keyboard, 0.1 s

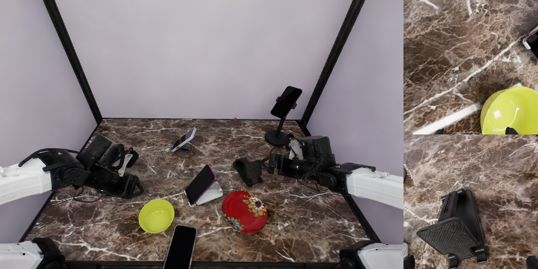R 272 545 466, -36 63 69, 92 38 13, 95. L -212 548 355, 39 87 30, 91 -30 -30, 52. Camera 660, 1 65 76, 100 -1 0

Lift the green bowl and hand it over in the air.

L> a1 s6 k1 j1 x12
